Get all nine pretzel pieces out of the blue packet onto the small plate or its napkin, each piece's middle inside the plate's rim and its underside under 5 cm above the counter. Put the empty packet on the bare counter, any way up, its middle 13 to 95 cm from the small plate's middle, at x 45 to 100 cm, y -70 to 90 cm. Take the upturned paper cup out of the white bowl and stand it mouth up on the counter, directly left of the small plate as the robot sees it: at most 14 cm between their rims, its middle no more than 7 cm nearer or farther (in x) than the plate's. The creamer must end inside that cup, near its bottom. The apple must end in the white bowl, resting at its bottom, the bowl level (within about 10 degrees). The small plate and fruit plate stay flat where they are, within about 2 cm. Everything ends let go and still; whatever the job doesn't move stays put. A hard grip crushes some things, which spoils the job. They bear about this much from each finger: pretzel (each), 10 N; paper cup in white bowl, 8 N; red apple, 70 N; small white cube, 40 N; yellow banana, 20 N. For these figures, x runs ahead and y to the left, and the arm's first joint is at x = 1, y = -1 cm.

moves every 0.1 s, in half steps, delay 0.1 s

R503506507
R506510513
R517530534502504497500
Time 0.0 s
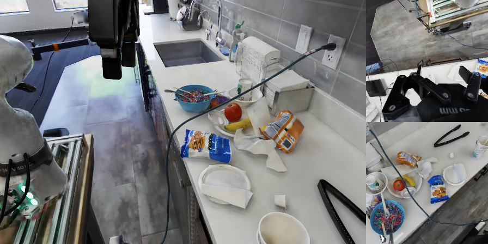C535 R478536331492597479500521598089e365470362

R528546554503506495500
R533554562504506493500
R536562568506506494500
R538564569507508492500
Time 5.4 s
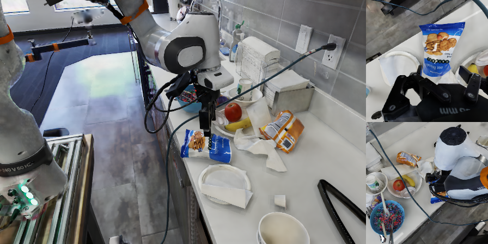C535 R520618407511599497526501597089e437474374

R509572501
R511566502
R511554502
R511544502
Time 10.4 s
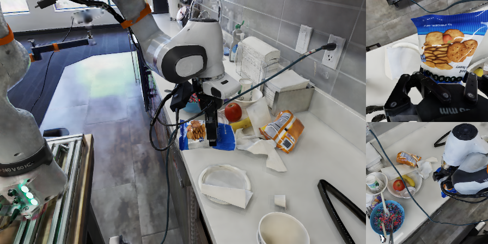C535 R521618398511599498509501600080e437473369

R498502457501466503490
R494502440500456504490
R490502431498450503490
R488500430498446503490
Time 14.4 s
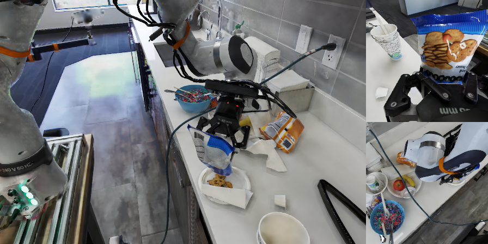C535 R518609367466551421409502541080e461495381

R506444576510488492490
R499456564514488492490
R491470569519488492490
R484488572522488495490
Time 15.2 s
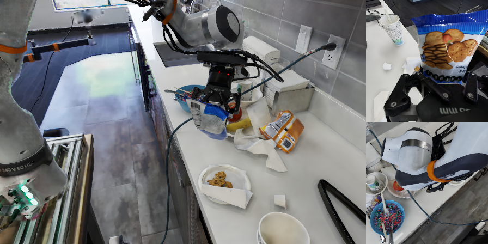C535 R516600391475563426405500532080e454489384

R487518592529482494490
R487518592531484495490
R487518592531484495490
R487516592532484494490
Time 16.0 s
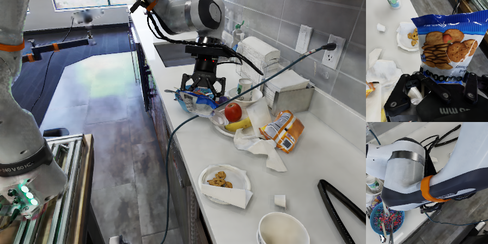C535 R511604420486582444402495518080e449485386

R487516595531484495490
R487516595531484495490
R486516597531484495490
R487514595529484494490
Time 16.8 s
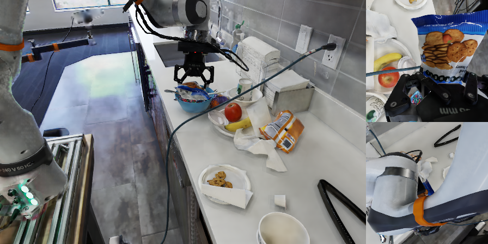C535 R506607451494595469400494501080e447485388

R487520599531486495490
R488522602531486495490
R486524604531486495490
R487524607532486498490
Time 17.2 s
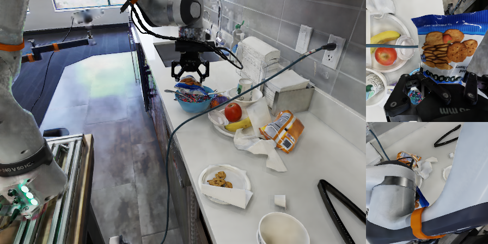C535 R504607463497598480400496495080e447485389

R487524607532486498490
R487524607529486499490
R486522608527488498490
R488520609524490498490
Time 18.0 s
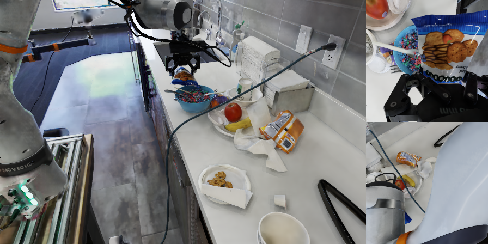C535 R497610491499600501401499483080e450490395

R482516615512502500490
R482516611509504501490
R483518609507504500490
R484518607505504499490
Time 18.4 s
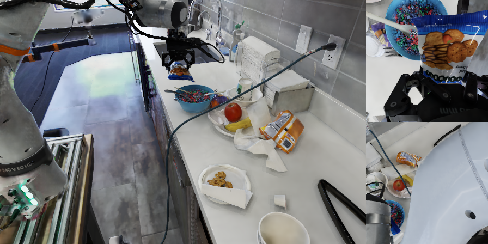C535 R492610506498600507402499481080e450496402

R486520604504504500490
R488526602
R490534602503506499490
R493538594
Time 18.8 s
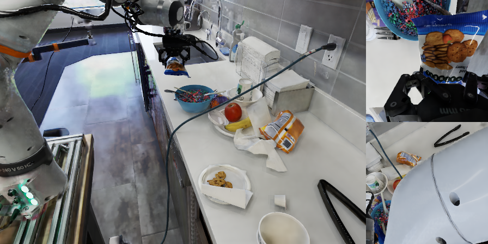C535 R487610521497599510402498481080e450502409

R496560584
R501578575
R504590568498504496490
R508598556499504495490
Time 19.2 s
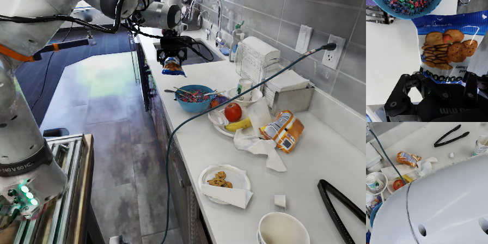C535 R483615532495599512402497482080e449511417

R512594547497504493490
R515584537497504493490
R516572531498504492490
R515560525498502492490
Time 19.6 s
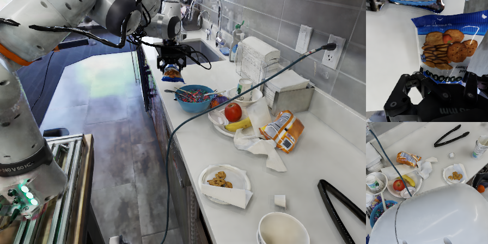C535 R482627538494599512402497482080e448522423

R515546518498502492490
R514540511498502492490
R515536507497502493490
R514536504497502493490
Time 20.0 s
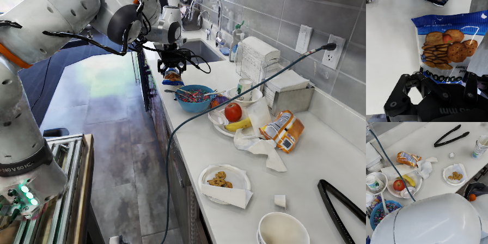C535 R482631540494599512402497483080e448528426

R512538503497502493490
R511540502496500491490
R511542502496500491490
R511536502498500492490
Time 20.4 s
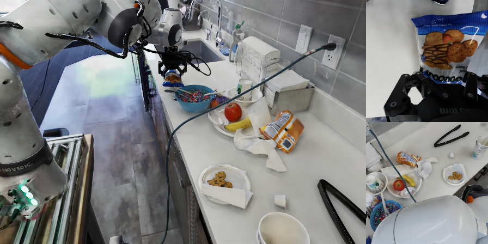C535 R483634540494599512401496483080e448530426

R512528503498500492490
R514524504498500492490
R514520504498500492490
R512520503498500492490
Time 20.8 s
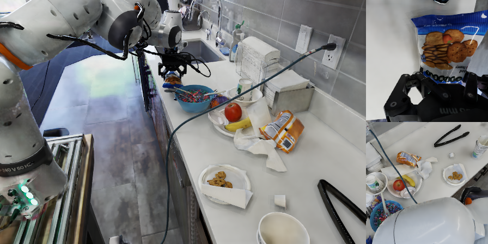C535 R483636540494599511401496484080e448531427

R511520502498500492490
R508518502500500493490
R505514503
R504506505
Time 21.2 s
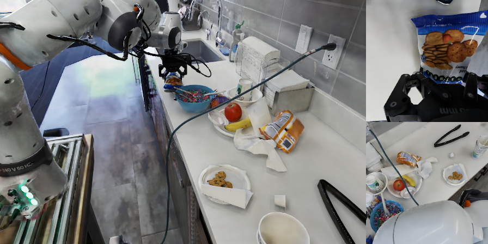C535 R484638540497599510402499483080e447532427

R504500505
R502500504
hold
hold
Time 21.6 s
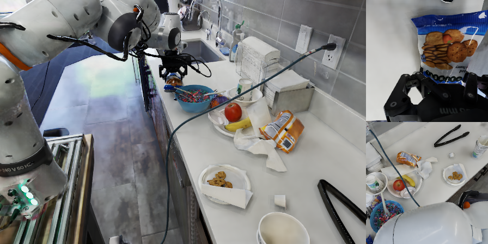C535 R484638541498599511401500483080e447533428

hold
hold
hold
R498498496499500502514
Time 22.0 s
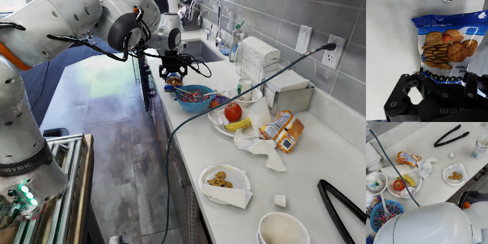C535 R484638541498599511401500484080e447533428

R498498496499500502510
R498498496499500502510
R498498496
R499484495
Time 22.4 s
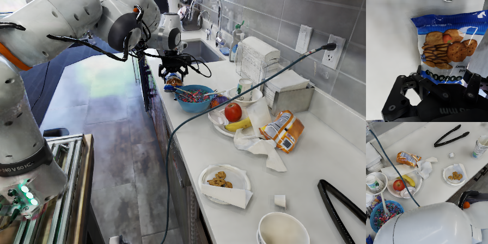C535 R484638541498599511401500484089e447533428

R499472495
R500434488
R501400482500502500500
R502382469504508500500
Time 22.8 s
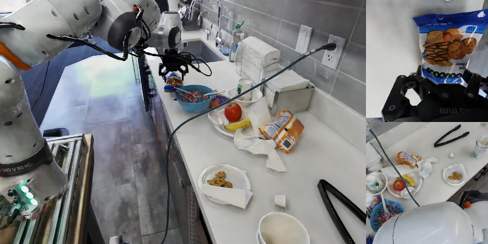C535 R485635542499599512401501484089e447531427

R505380454509516501500
R508398437516526500500
R509422426523532500500
R508440416528538500500
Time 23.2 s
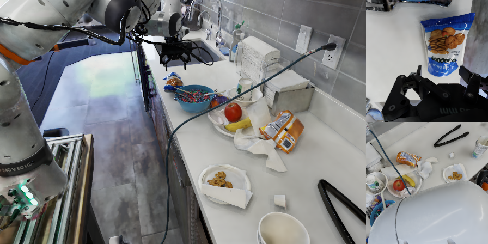C535 R489619540502598520400504493089e449518421

R507448411529540501500
R505448410531540500500
R509444412529542499500
R510440413530542497500
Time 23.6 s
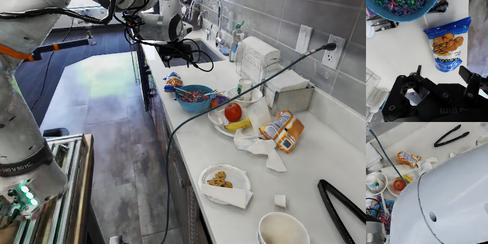C535 R493613532508593535401504513089e450504411

R513436417530542497500
R516438419528542496500
R520440421526542495500
R530450423523540493500
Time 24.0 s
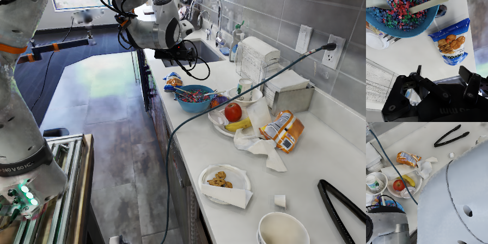C535 R498607523519586547406501534089e447494405

R535458426519536492500
R545468429512534491500
R554476430510532492500
R557480436508530491500
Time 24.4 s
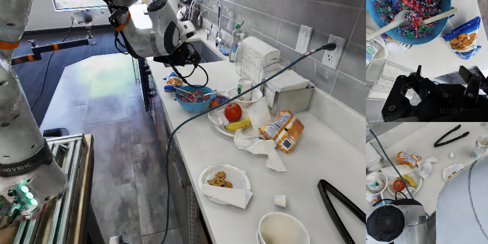C535 R506603512532580551415501552089e440488405

R560484438507530492500
R561486441507530492500
R559488445507528492500
R559490445508528491500
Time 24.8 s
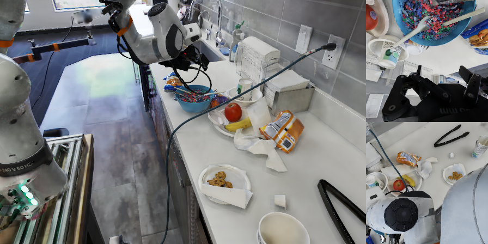C535 R517602501543577547424502565089e434487408

R561494446510528492500
R561500448508528491500
R565504450507528492500
R568504450508528491500
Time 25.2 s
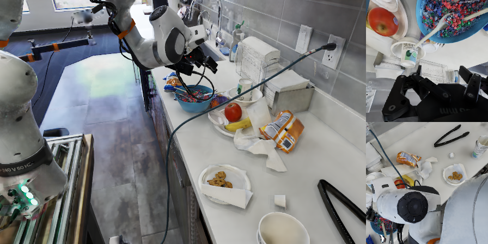C535 R527600491553573543436502577089e431487411

R567504454508526491500
R569508460508524491500
R567512466505524491500
R566524488504518493500
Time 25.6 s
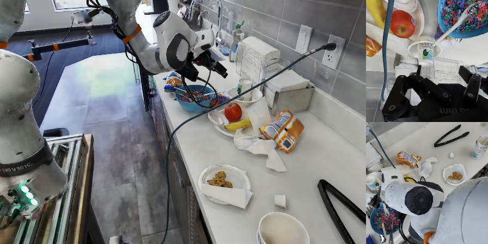C535 R538600481562569537448500585089e430490415

R562530509501512494500
R550530525501504494500
R546532532
R541530532
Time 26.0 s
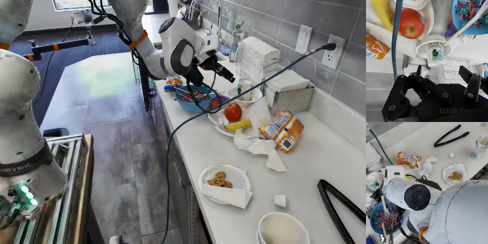C535 R545604478565568533454500589089e432495418

R536528533
R530526535
R526522534
R523520532
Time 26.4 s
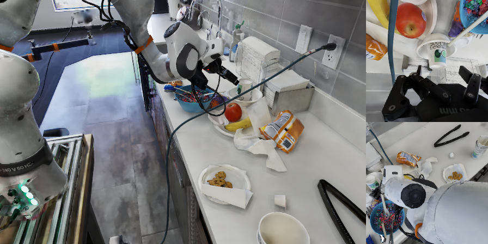C535 R549607479566567533455501589089e435499420

R521520531
R517520529
R516518528
R512516526
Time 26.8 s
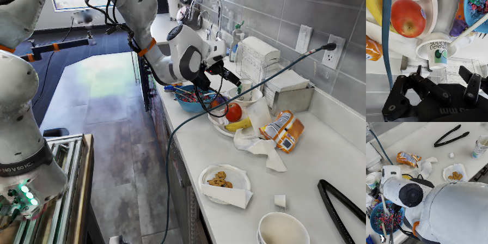C535 R551609481567567533455501589089e437502421

R509512524
R507510523
R505508522
R504506521
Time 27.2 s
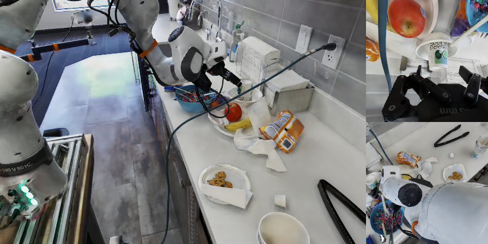C535 R552610481567567533455501589089e438503421

R503506518
R503506511
R502504504
hold
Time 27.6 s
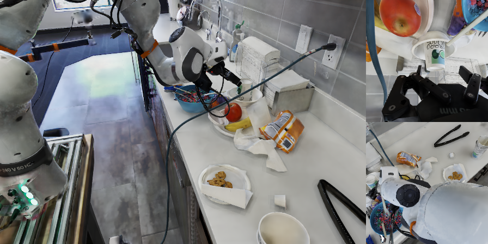C535 R553610484566566535454500589089e439505422

hold
hold
hold
hold
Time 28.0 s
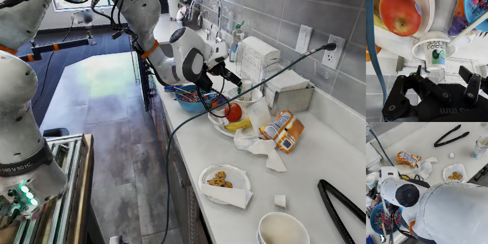C535 R553611484566566534454500589089e439505422

hold
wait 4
R517518510
R537538520
R550548525
